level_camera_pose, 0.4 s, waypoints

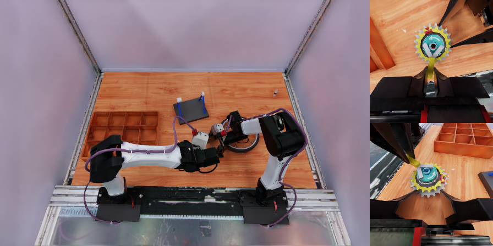R 84 900 390, -94 22 -26, -27 3 96, 66. L 12 860 317, 8 83 54, 95 10 -30, 17. Camera 936, -2 86 51, 100 2 0
R521725347406522474473503596066 L503715329508583554595510470017

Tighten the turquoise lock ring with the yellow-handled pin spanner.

R521725348406523474474505596026 L505714329509583555597504477000
